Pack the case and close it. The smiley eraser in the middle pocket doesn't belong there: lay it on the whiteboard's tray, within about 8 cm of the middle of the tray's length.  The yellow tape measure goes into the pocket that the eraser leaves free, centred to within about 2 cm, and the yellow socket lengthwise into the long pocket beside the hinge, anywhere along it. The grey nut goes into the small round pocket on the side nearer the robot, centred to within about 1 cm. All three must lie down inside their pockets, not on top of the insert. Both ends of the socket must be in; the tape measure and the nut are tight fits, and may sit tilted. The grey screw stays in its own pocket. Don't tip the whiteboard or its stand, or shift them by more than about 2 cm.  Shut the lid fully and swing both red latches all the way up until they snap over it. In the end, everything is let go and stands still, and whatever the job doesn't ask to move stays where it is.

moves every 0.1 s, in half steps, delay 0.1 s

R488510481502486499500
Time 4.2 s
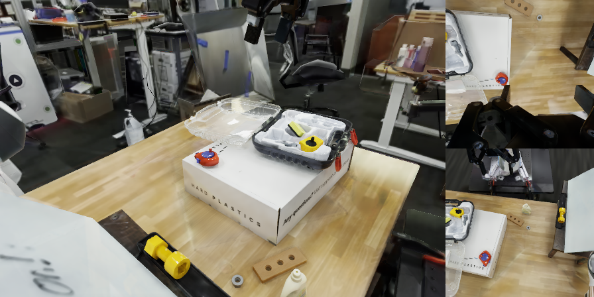C529 R516523373473596505439487422085e633451303

R478522464503472498500
R466532446504458499500
R458540439504450499500
R454542437506448501500
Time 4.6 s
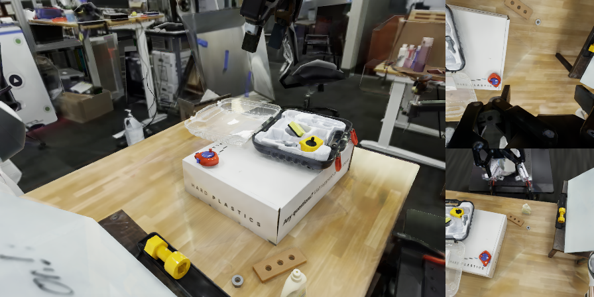C529 R512526366474597502452489413085e632451304

R451542437506446501500
R451542437506446501500
R450542435504446502500
R450542435504446502500
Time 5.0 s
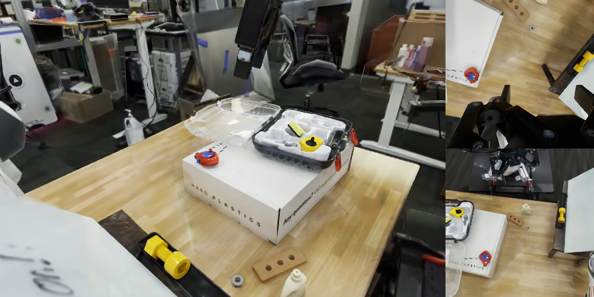C529 R506533356476597498477492403085e629451307

R450540435504446502500
R450540435504446502500
R450540435504446502500
R448538436504446502500
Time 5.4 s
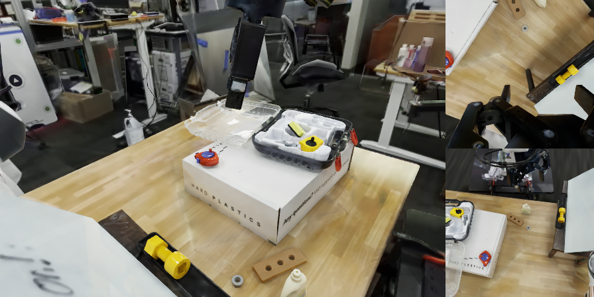C529 R500539346478597494504495400085e625450309

R446536436504446502500
R442536438504446502500
R440534438504446502500
R437540438503446500500
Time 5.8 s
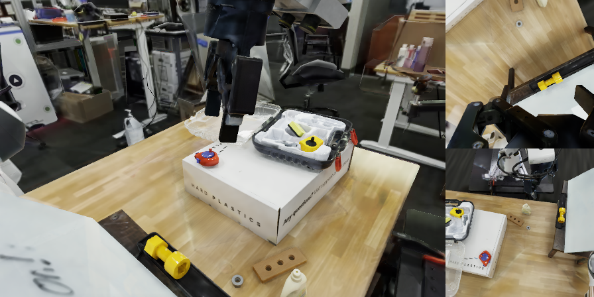C529 R495546336482598491531497405085e619450311

R435546439503446500500
R436556443503448500500
R439560451503454500500
R449548466501466502500
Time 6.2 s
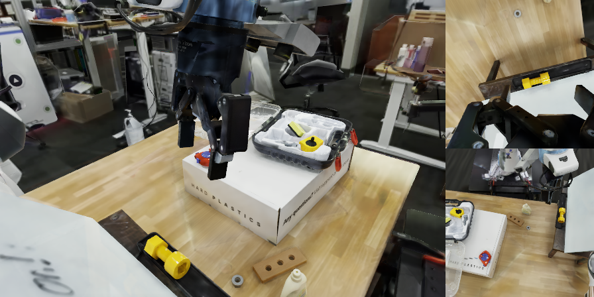C529 R489554327486598489554498416085e610450312

R455544474500472503500
R460538480500478503500
R464532482498480504500
R469520486498486504500
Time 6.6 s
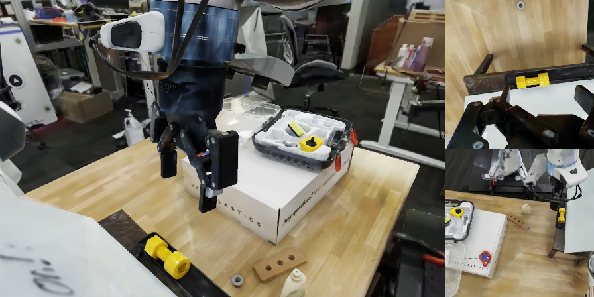C529 R486561323489599489564499423085e603451313

R470516488498488504500
R471514489499490506500
R474512490499492506500
R474512490498492504500
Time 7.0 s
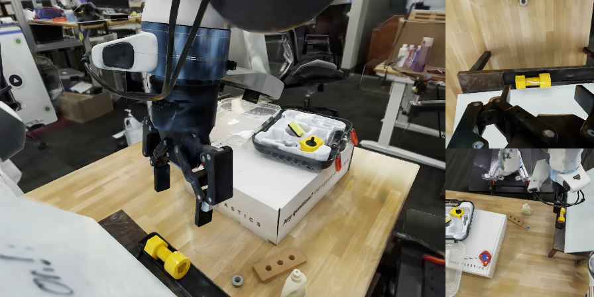C529 R484565322489599489568499427085e599452313

R477510490498494504500
R475508491498492504500
R475510491498492504500
R475508491498492504500
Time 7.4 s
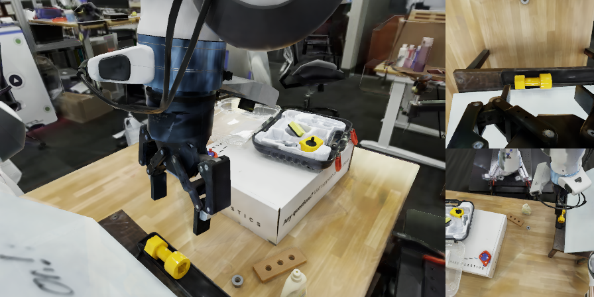C529 R483567321490599488570499429085e597453313

R478504491498496504500
R480500493498496504500
R481496495
R482494496499498506500
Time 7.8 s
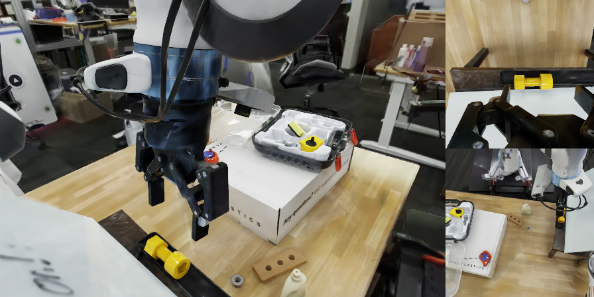C529 R483568321491599488571499430085e596453313

R483494498
R483494498
R486496498
R490498497
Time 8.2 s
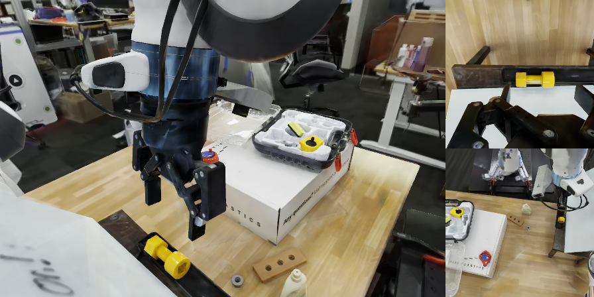C529 R481568320489599488572500430085e596453313

R494500499
hold
hold
hold
